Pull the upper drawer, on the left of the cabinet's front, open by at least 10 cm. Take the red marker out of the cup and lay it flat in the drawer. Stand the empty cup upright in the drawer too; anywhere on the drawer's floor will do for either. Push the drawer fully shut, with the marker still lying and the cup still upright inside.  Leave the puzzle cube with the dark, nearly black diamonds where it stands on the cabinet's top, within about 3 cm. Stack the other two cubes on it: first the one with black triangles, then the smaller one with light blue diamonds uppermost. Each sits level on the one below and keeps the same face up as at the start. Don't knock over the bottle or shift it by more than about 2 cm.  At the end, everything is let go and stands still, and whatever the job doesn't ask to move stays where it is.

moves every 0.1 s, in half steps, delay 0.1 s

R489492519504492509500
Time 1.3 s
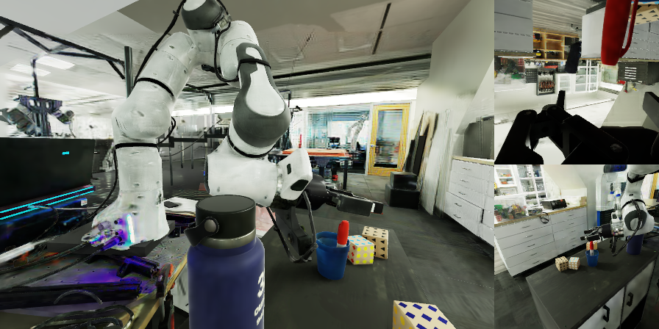C507 R567535355597521514485501599088e472424409

R478482536507486520500
R458464568516472538500
R451446585521468546500
R454450575520474538500
R439460590520478547500e379452516
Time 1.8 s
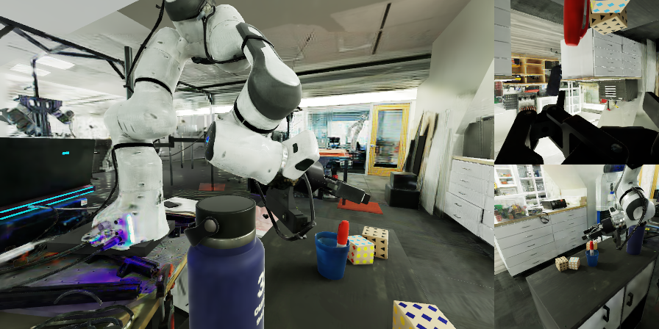C507 R562531364588538529472493596088e461417410

R421476610519476561500e398492595
R402498629506482576500e394534684
R394508638490490586500e378566734
R393526633469504586500
R389538619456516581500
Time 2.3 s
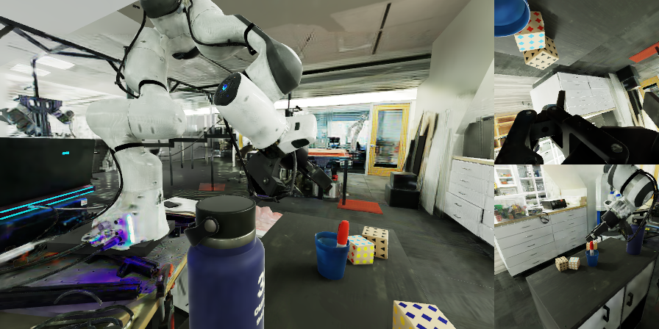C507 R548530386562562547465468588088e441413418

R384552598454532568500
R382564581452540558500
R385576569459550546460
R388582562464556537460
R396590557468562530460
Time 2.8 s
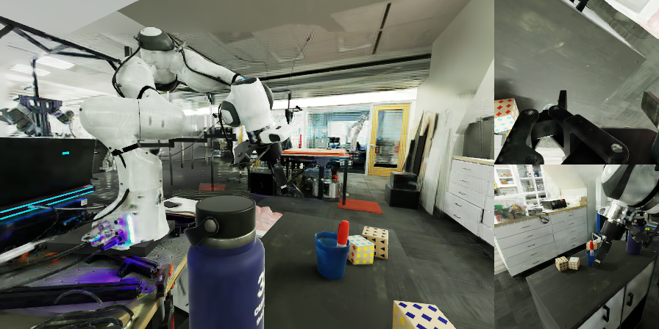C507 R527543412533591525493476597081e415429446

R404596554469566527469e379598538
R426606539471566523479e431590542
R450616525472566521489
R481598506476552514500
R506578494482540508500
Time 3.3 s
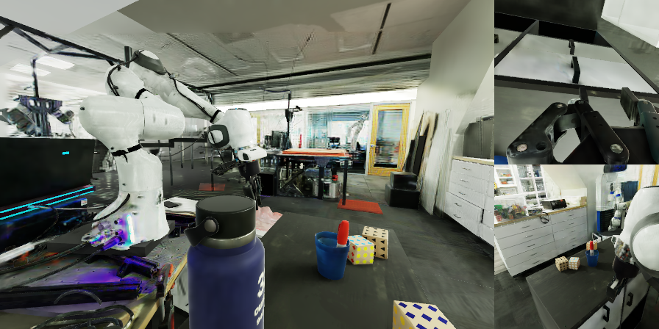C507 R508564424519598501533493594044e398443453

R521544486489526503500
R526520487493516501500
R523506492496508500500
R516502495496506498500
R513502498
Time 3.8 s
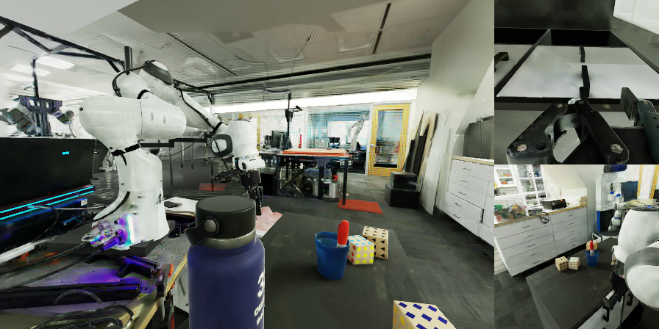C507 R509571423515599494545499589044e401449459

R511502497
R511502497
R509502496
R507502495
R504500497
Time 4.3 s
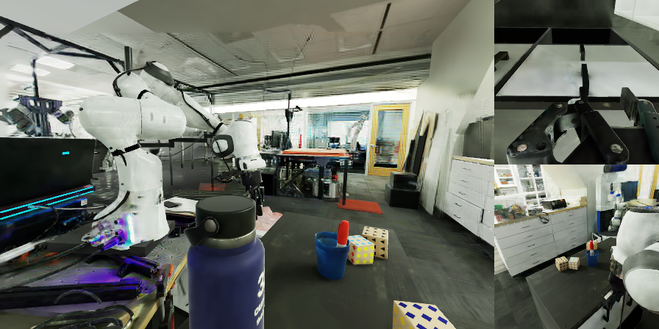C507 R510571423515599493546499589044e402450459

R501500498
hold
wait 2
R505520491
R512538482
R523566471
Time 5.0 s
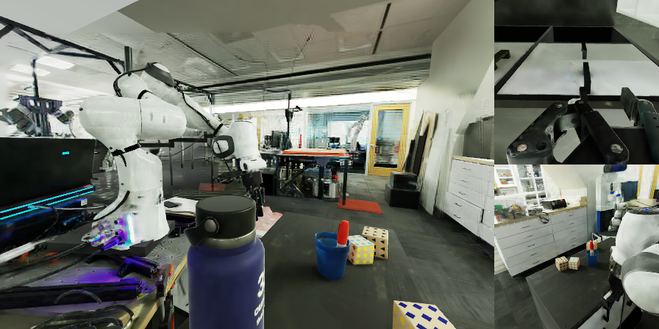C507 R510573422515598491547501588044e404452460

R534586464
R534590466
R533588473
R528572486502494496500
R522560498502494496500
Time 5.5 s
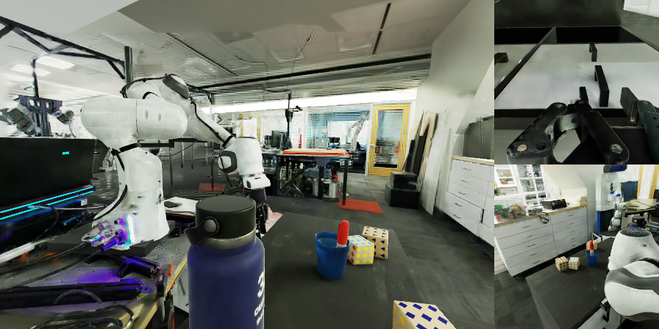C507 R513587416514599491549501587044e415460467

R518542505502494496500
R514528508502494496500
R513514509504494497500
R511506508505494496500
R511502508506494497500
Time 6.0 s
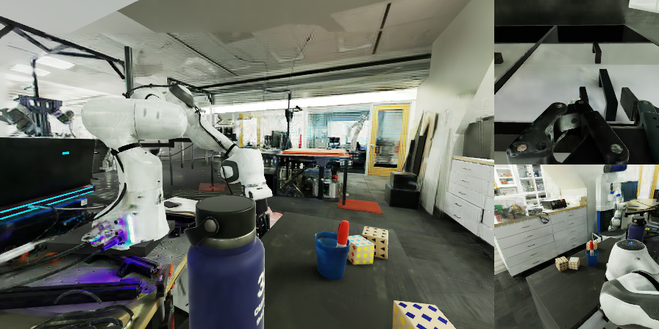C507 R514595415514598489548503588044e419468469

R509500509506494497500
R507500508505494498460
R507500508505494498460
R505500507505496498460
R504500505504498500469
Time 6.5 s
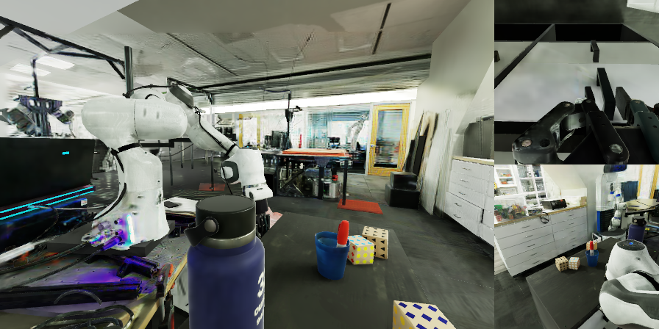C507 R515595416515598490547501588026e419468469

R503498504503498499479
R500498500500500500487
R500498500500500500487
R500498500500500500487
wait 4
R479498509503500506490
R459498521506500510490
R421498541510500519490
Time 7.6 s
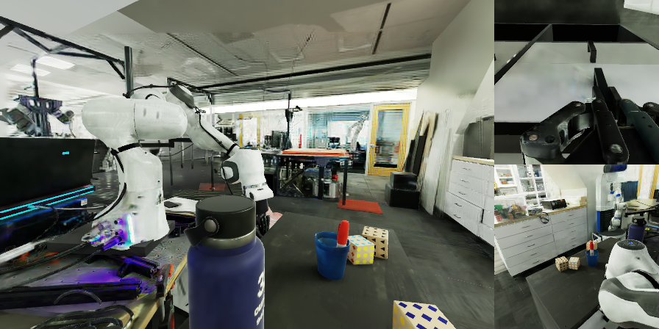C507 R515595416515599492546500589013e419467469

R382500561514500528490e473414469
R347500578519500536490e465392460
R325500591521502541490
R316498595522502544490
R316498595522502544490
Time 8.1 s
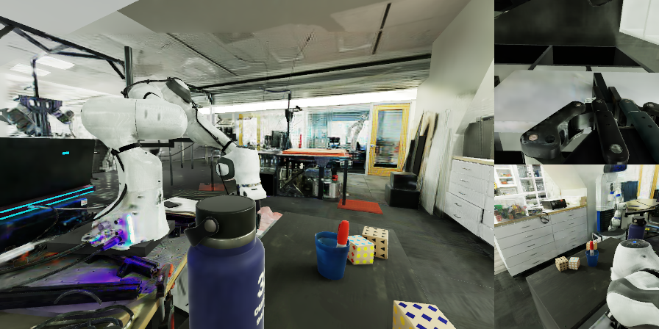C507 R503595423504600498545500589013e416461467

R331498587519504540490
R347498580518504537490
R368498569515504531490
R385498560512504527490
R405498548508504523490e505440466
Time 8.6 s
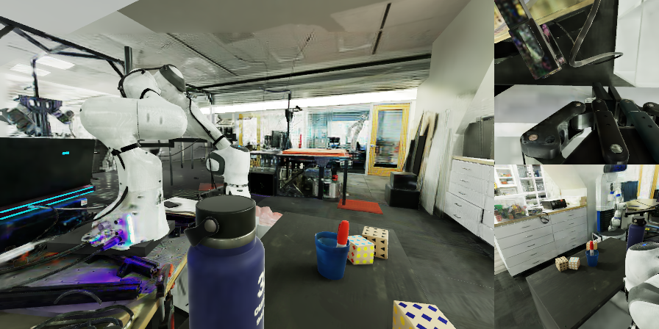C507 R483595433488599508545498589013e411450462

R420498543506504519490e506450472
R435498535502502517490
R445498529501502514490
R448498528501502514490
R448498528501502514490
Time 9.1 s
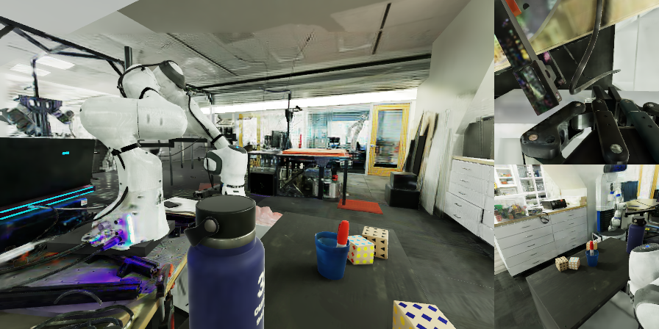C507 R478595435484598511545498589013e412446460

R448498528501502514490
R448498528501502514490
R448498528501502514490
R448498528501502514490
R474500513501502514515
R500500500501502514515
R500478500501502514515
R508454498500504509507
R513414493501498507500
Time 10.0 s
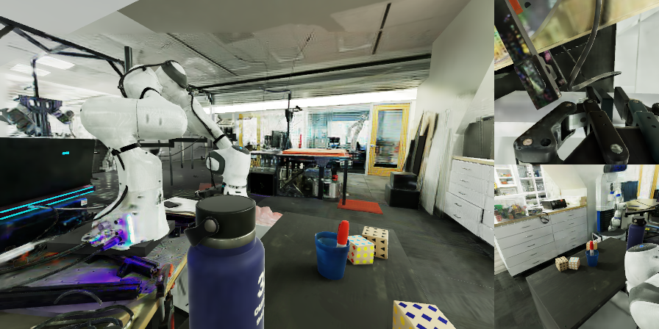C507 R479594435481598511545499589028e414445459

R509382491500496509500
R532380458497480514540
R550392425493466521540
R564414400494454528540
R584426389493444530540
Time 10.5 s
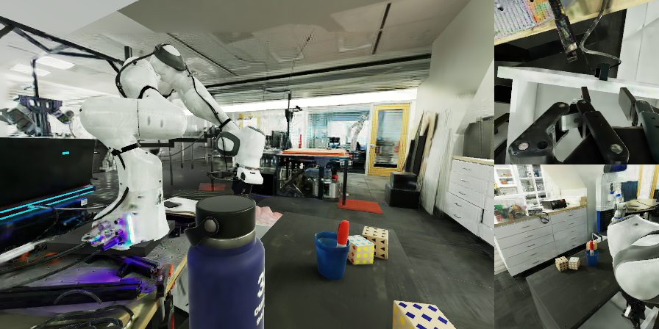C507 R487576427473596505532504595045e419436453

R599430386493440530539
R607432383490438531529
R610432383488436530520
R612432383486434529510
R612434383485432531500
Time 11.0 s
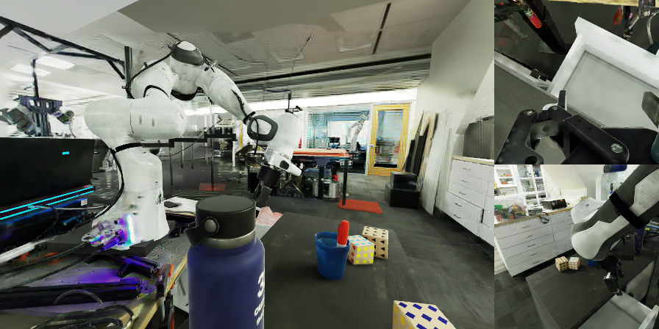C507 R505562405458590489494509599087e440436452

R614436384484432530500e597556506
R615438383483432532500e591560504
R617436382483432532500
R619436383483432532500
R621436384484432530500
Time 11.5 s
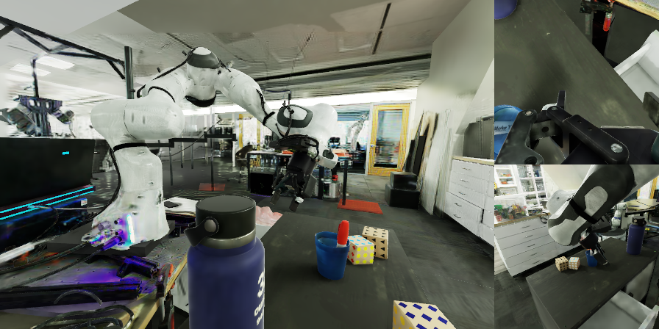C507 R525549382453581465452510587088e457443450

R624434386484432530500
R626432387486432529500
R623448396486432526500
R618466405487434525500e550544488
R588498439489446519500e533544502
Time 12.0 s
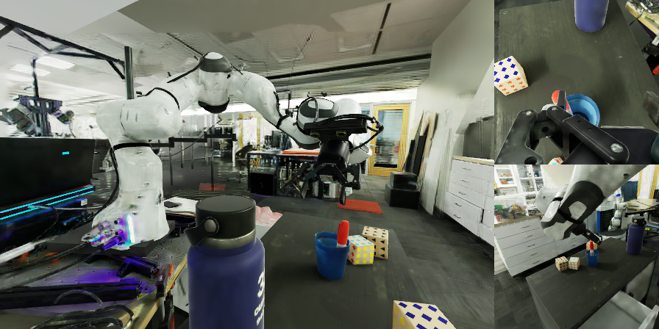C507 R543537360458569442420502560088e469449447

R564522467490456515500
R543524487489470508500
R535516499492480502500
R529504502494486499500
R528496504496490495500
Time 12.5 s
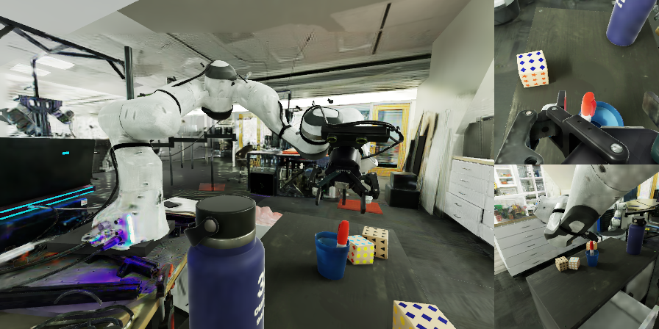C507 R549540353463564433411495545088e473455447

R528494506497490494500
R528494506497492494500
R521496507498494495500
R513498509
R505500507
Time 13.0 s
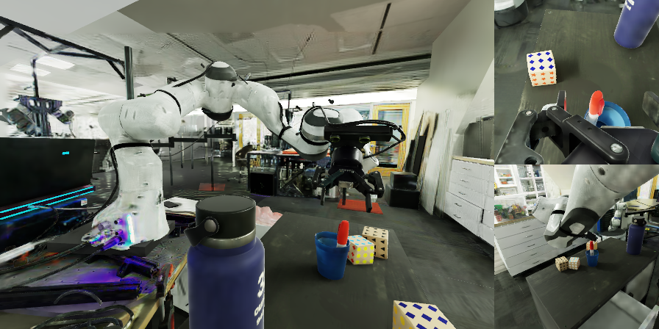C507 R553539353466563430409497541088e473455448

R499502506
R497502505
R495502504
R496502503
R497502501
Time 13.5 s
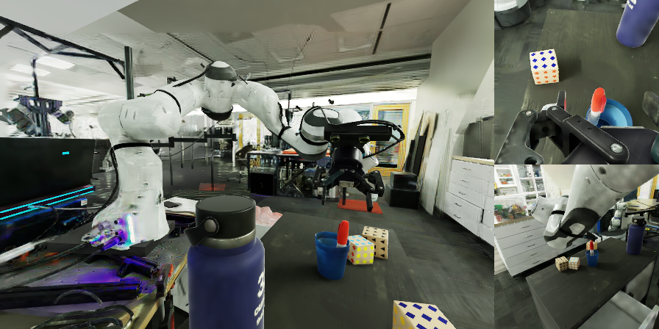C507 R554539353467563430409498541088e473455448

R496502500
R495502497
R495502497
hold
hold
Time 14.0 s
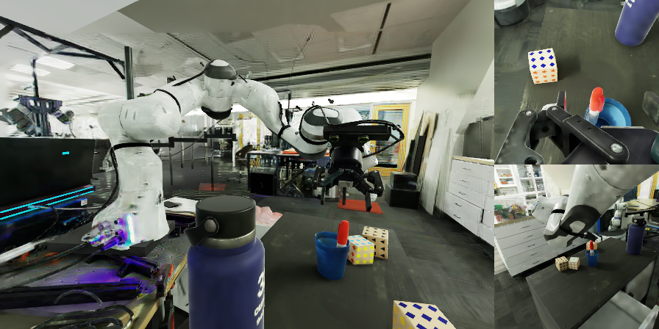C507 R553539354467564430409498541088e473454447

hold
hold
hold
R494510481500500500472
R486520463499500502472
R484542462499500502474
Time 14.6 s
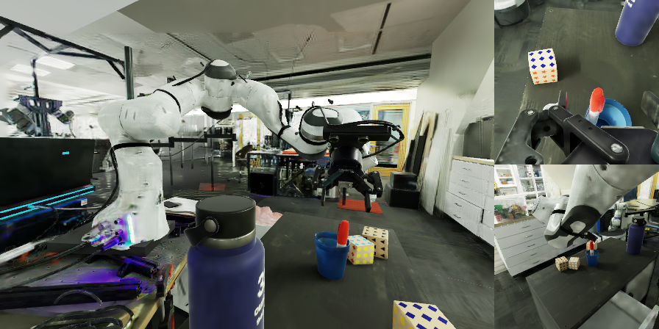C507 R553540353467564430409498541081e473454447

R488562468499500502485
R494566481499500502495
R501562489
R504544493
R507532492
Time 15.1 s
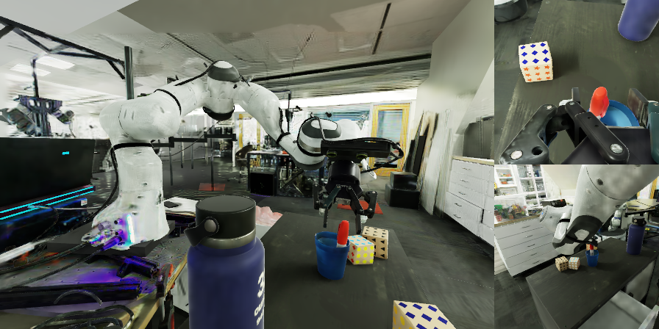C507 R550550350467564431409497541060e475456446

R508520490
R508514490
R508510489
R508510490
R508510490499502497460
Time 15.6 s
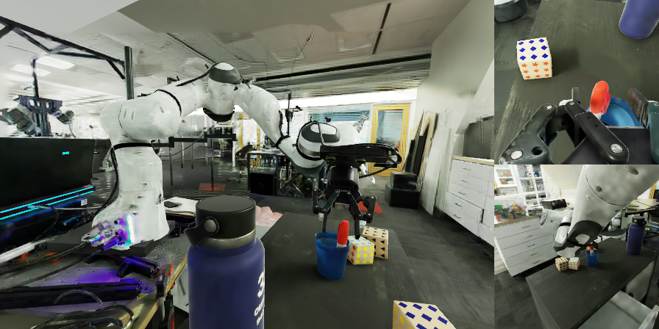C507 R550552350467563430409497540060e476457446

R508510490499502497460
R508506490498500499460e506530510
R508502490497500501460e504528509
R508498493497498501463
R506494497499498502473
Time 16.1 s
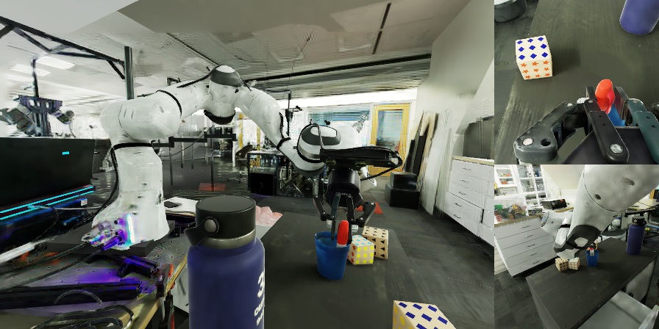C507 R550554349467564431409498542023e476459447

R503492499501498503481
R499492502501498503481
R496494503501500503481
R495496504
R493496505
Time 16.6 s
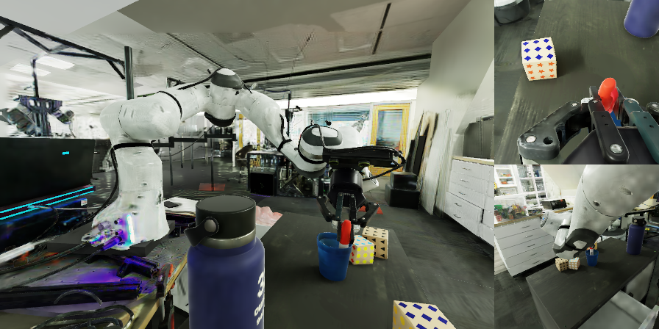C507 R551553348468563430408498540019e477462447

R493498505
R494498506
R495474504
R495448504
R495398504
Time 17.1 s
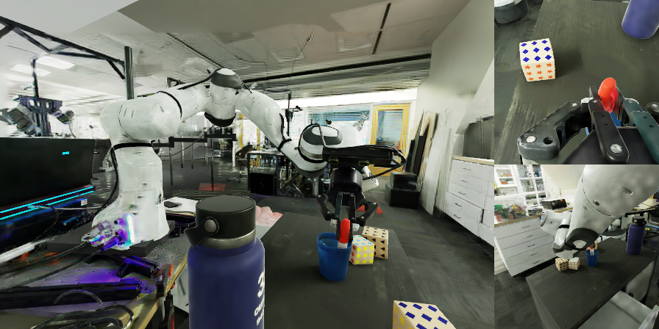C507 R551552348467563430409498541019e476461448

R493360505
R483354518505504496490
R473366533508510493490e443426503
R449426572512528482490e439440512
R430482603514542474490
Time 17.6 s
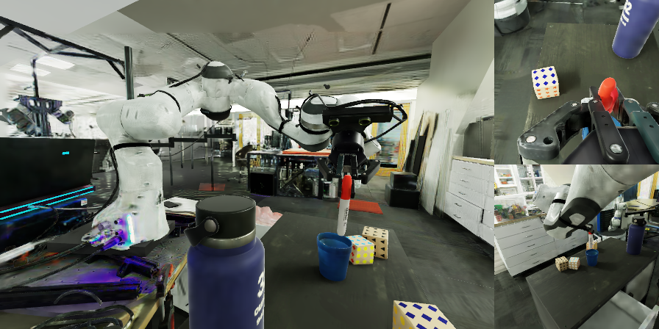C507 R551527351466564431410500544019e469454450

R415530634515556465490
R407554648512564461490
R405558653511568458490
R404558650511570456490e395484538
R402556649512572454490e384488537
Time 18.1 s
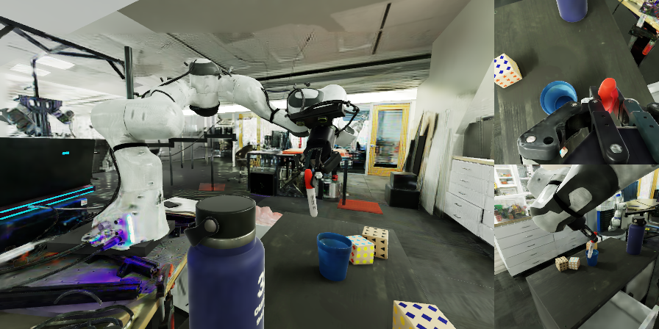C507 R538531378461578450431512572019e455450456

R402554645512574454490
R402552640509576455490
R403552636508576456490
R402554633507576458490
R402554629505576457490e326538518
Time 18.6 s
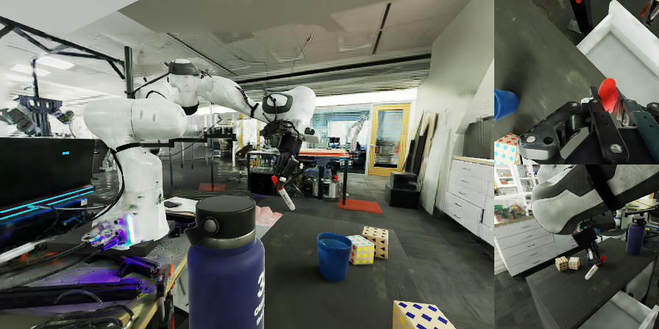C507 R523541411469592477473515595019e432449461

R405556623505576457490e313554509
R410556617502576455490
R422570596501578453490
R432582579499580452490
R456584531497568460490
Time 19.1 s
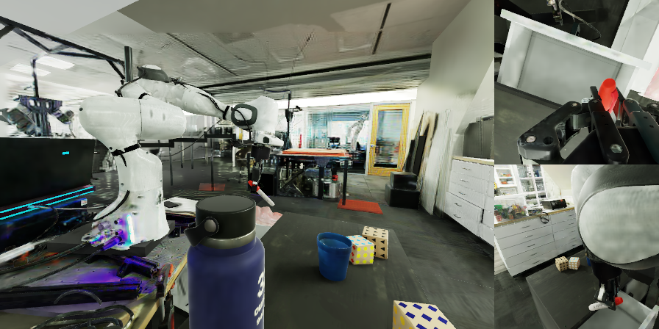C507 R506551444487599499519504598019e401455461

R476582489492554468490
R500556459491538479490
R511534451491526488490
R514516453492518493490
R512510461494514494490
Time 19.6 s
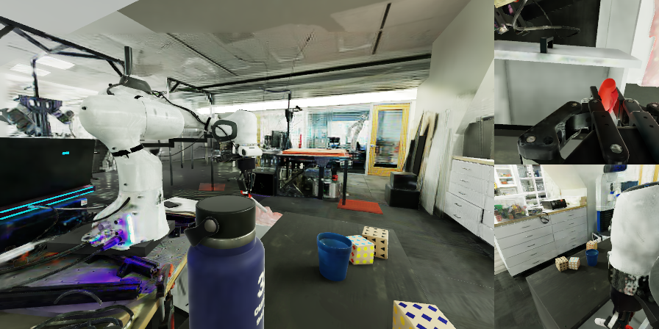C507 R500561450501600501541498591019e383464457

R509510466493514496490
R508512465493512496490
R505512471494510499490
R501510478496506500490
R500506488
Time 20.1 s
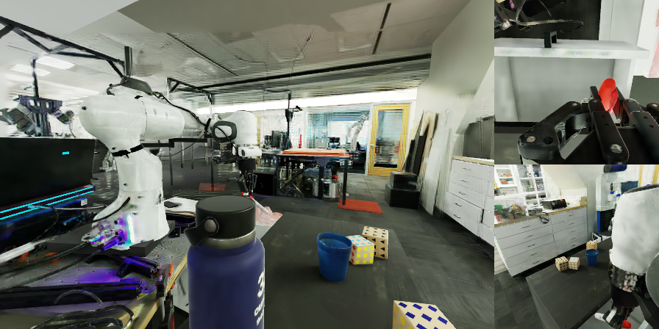C507 R501562446503600499545499589019e383465457

hold
hold
R498500504
R498500504
R498500504
R498500504
R498500504
R498500504
R498500504
R498498504
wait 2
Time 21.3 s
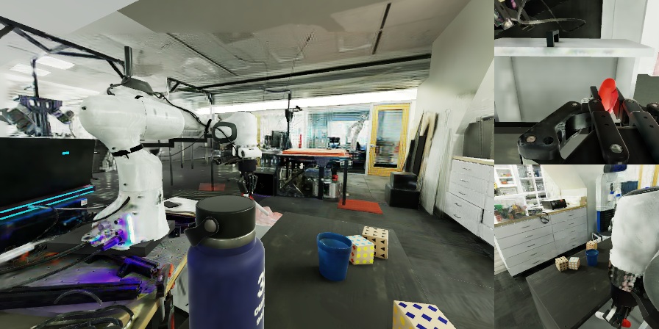C507 R502563445503600499546500589019e384465457

hold
hold
hold
R501522498
R504546497
R512596495
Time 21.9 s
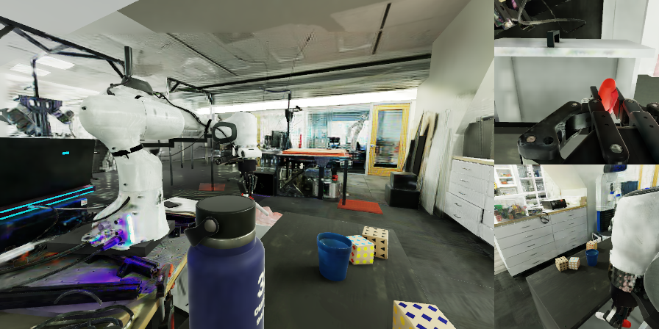C507 R501564445503600498546501589019e385465458

R520636493504500502490
R535664485
R548674479
R558668473502500501490
R562660470
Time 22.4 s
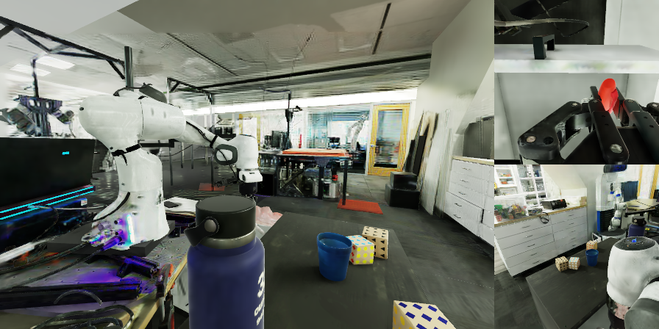C507 R502588445500600499547500588019e394472464

R556638474e594596536
R544620478499496497490e578580524
R530600487
R520588493
R514578492
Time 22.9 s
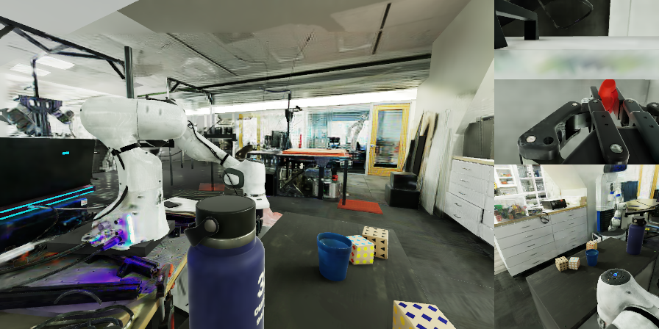C507 R507610443499600499547501588019e409483470

R510572490e537536507
R509562484e540526506
R510552482
R511536483
R511524483
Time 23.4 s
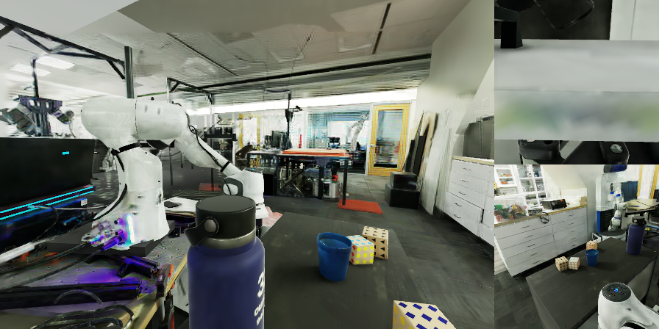C507 R507619444500600498546502589019e413487471

R510518485
R509516484
R506514485
R505512487
R505508491
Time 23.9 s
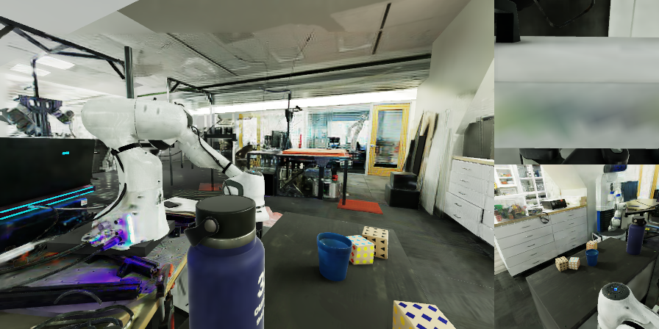C507 R508621443500600500546500589018e415487471

R503506495
hold
hold
hold
R499498502
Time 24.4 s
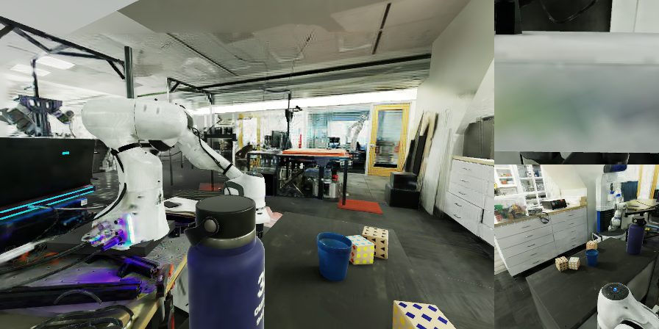C507 R508622441501600499546500589018e416489471

R498498504
R498498504502500501521
R498498504502500501521
R498498504502500501522
R497496501501500503513
R498496499
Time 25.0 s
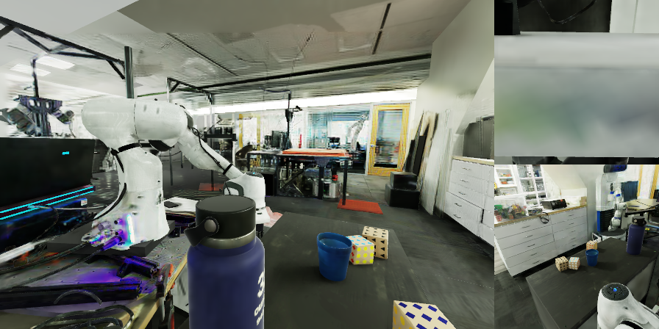C507 R508622442501600500546500589038e416489471

R498496499
R498496499
R501496498
R501496498
R502494496
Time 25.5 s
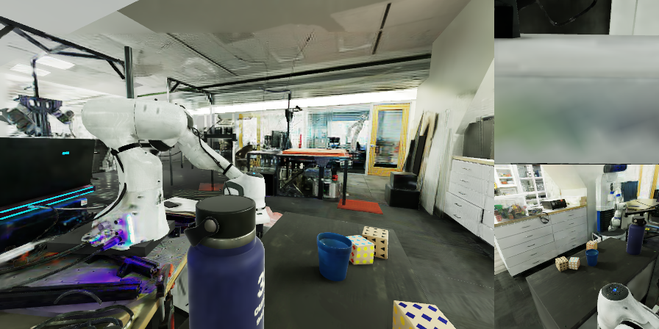C507 R508623442500600500546500589040e416489471

R502496496
R500496496
R500472496
R500448496
R502398496
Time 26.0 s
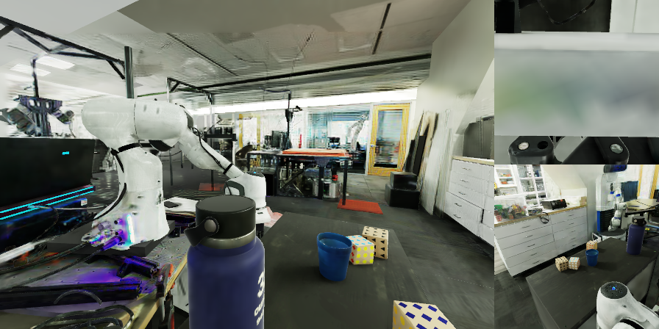C507 R509621441500600500546500589040e416488471

R496354503
R489322508e462348477
R480308512506504501500e455330466
R472306505505504503500
R468310496504502505500
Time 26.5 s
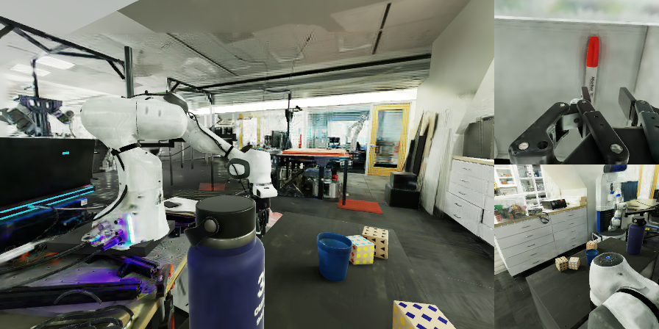C507 R515594439502600497543502590040e412474469

R475318479503498506500
R483328468502496505500
R505354437501494507500
R526378411499492506500
R550416384499488506531
